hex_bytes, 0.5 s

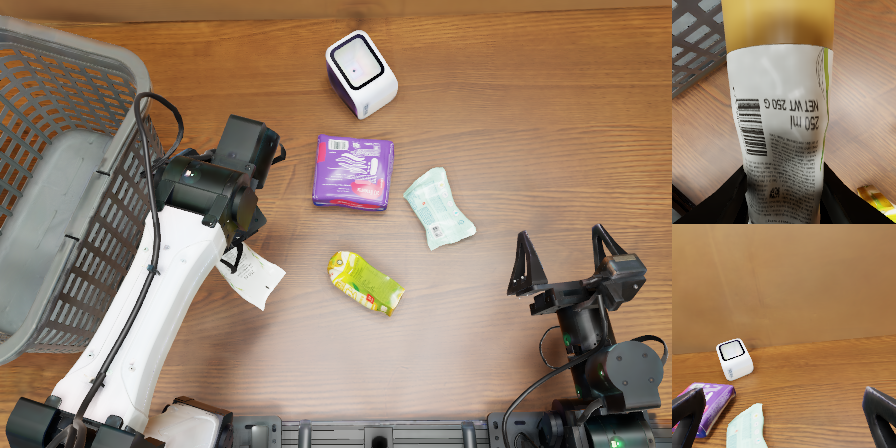R 269 694 227, -14 -3 99, 98 15 14, 101. L -184 718 247, -31 93 21, 77 12 63, 37. Camera 907, -3 94 34, 100 3 0

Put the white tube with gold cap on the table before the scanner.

8008008008008008000146D48B8B71821656532B00
